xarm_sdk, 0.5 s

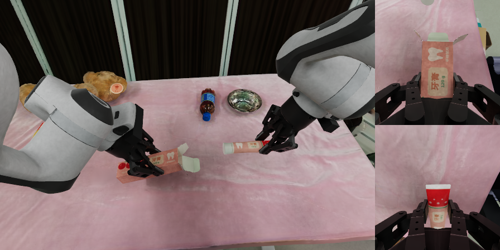R 424 -227 178, -1 43 -90, -100 -9 -3, 30. L 382 53 149, 5 -62 -78, -100 -6 -1, 43. Camera -12 -18 725, 67 -1 -74, 0 -100 1
right.set_servo_cartesian([424.0, -226.9, 178.1, -178.1, 25.6, -83.9])
right.set_gripper_position(304)
left.set_servo_cartesian([381.7, 52.6, 148.8, -179.2, -38.5, -87.1])
left.set_gripper_position(431)

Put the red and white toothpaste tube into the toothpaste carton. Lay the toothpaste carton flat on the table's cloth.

right.set_servo_cartesian([418.2, -164.5, 201.6, -180.0, 22.6, -85.5])
right.set_gripper_position(0)
left.set_servo_cartesian([405.4, 53.7, 136.6, -179.7, -41.8, -86.4])
left.set_gripper_position(34)
